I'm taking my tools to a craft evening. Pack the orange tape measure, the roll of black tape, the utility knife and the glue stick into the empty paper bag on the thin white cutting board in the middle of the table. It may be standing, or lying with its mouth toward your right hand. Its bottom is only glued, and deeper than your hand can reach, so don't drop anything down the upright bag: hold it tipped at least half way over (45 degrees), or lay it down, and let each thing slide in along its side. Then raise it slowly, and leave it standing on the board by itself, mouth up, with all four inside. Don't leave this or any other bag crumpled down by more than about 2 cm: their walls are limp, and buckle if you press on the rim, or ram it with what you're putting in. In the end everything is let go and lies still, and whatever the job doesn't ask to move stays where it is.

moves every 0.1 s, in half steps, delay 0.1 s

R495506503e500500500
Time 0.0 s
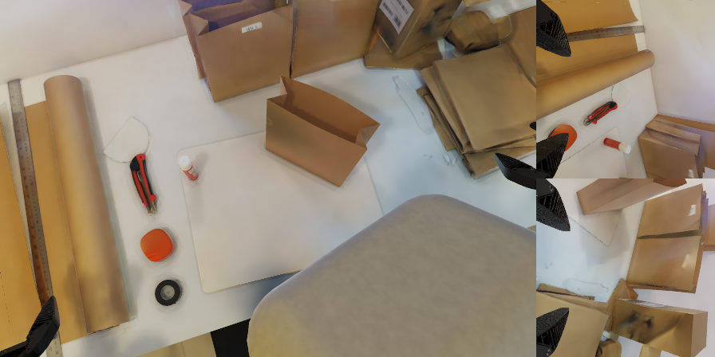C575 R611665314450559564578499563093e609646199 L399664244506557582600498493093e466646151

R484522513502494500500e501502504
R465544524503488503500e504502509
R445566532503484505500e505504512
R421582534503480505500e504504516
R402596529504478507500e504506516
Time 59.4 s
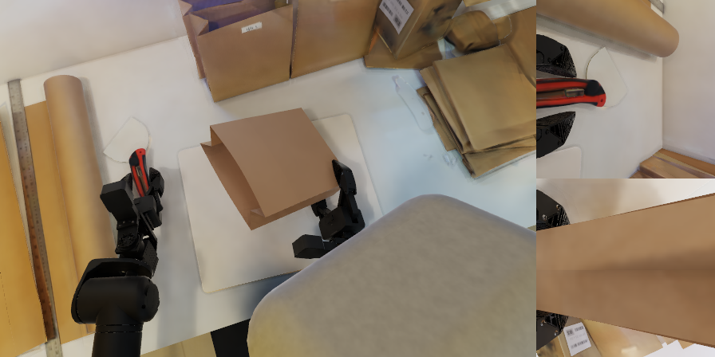C575 R531707311482527595548419532069e608651211 L422715311477553581596500527044e443652177

L494490499
L494488499
L494490499
L494490499
L494492499
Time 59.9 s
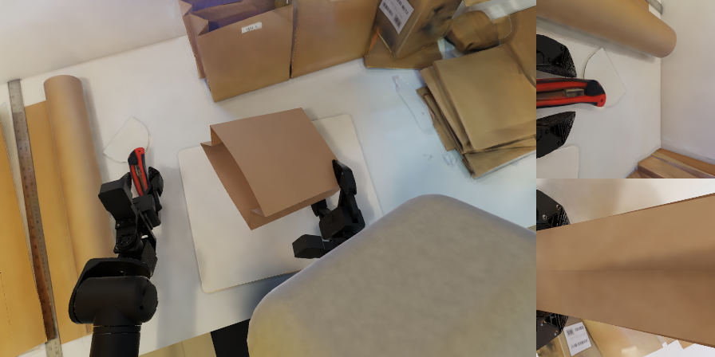C575 R531707311482527595548419532069e608651211 L422713311477553581596500527044e442652176

L494492499
L494490499
L494492499
L494496499
L495498497
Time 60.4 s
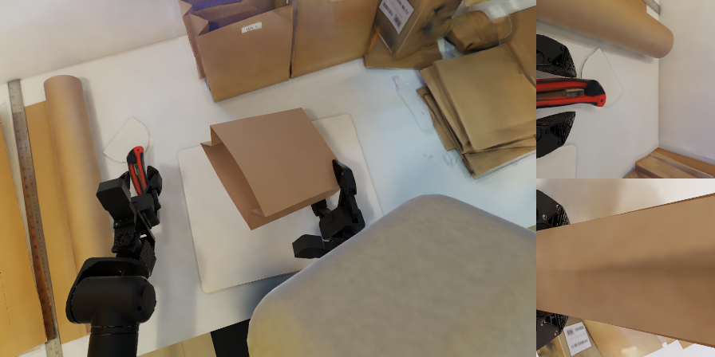C575 R531707311482527595548419532069e608651211 L422712311477553581596500528044e442652176

L494498499
L496498499
hold
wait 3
L503492505502502500490e496498501
L511468521504512501490e480492505
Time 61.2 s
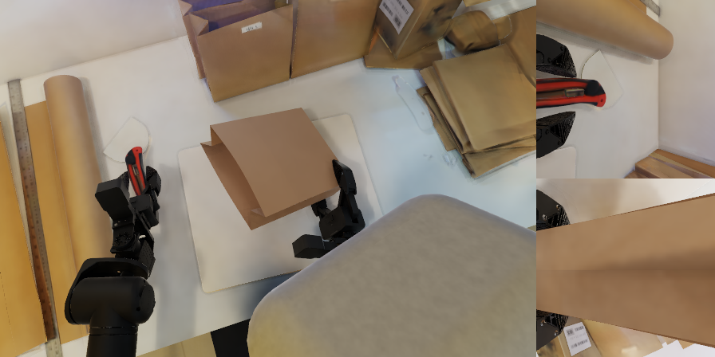C575 R531707311482527595548419532069e608651211 L421711310476553581596500528044e440651176

L525432541506528501490e460484513
L540396553508542502490e439474522
L551372552509550506490e424462524
L567360537506558508490e415448528
L582360512500566510490e410436529
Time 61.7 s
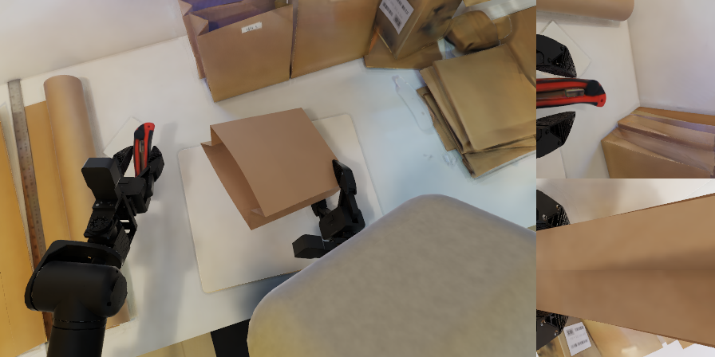C575 R531707311482527595548419532069e608651211 L432691319504550587600500495044e428645180

L587366481495568513490e411424527
L589380448490568516490e416414524
L582404419485564519490e425408519
L567428397478558521490e435406515
L549448386476552523490e448410512
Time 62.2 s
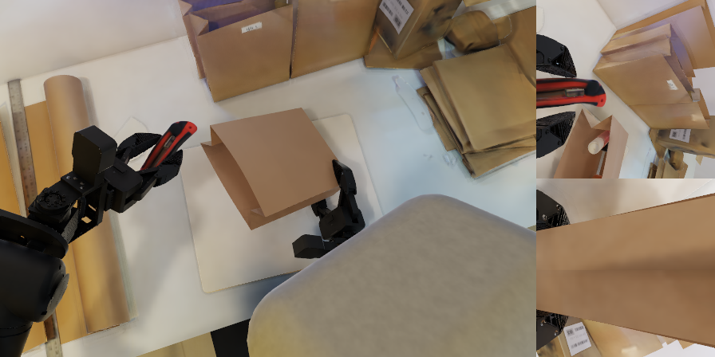C575 R531707311482527595548419532069e608651211 L457663303547564560576505435044e407623185

L532460386476544521490e459416506
L517474399477532519490e470428503
L505484421482522516490e479446501
L501490453489512510490e490468500
L500496482495504503490e496486501
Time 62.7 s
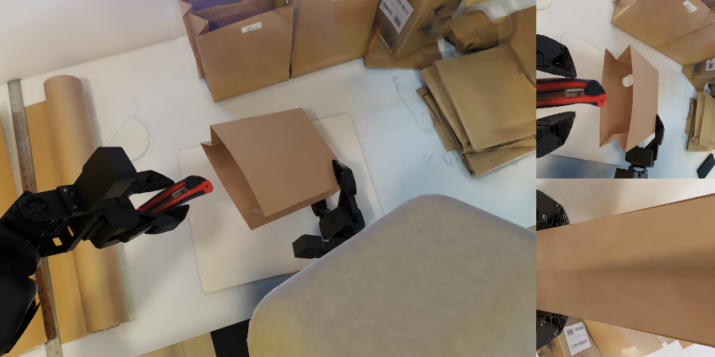C575 R531707311482527595548419532069e608651211 L462657282550579535556501417044e399608186

L500496498
hold
hold
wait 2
L502502500
L503504503
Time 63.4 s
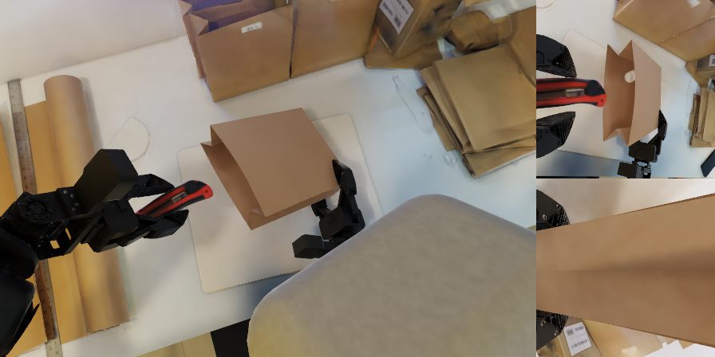C575 R531707311482527595548419532069e608651211 L462656280550580533555500417044e399607187

L509508506
L512512511
L515514514
L517514515
L517514515
